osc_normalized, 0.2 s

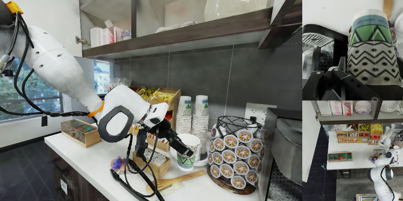R 650 -269 184, 52 -58 -62, 74 67 -1, 82. Camera 222 -412 435, 79 59 -16, 60 -80 2

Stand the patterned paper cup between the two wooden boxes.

[0.022, 0.308, -0.002, -0.003, -0.002, 0.109, -0.84]
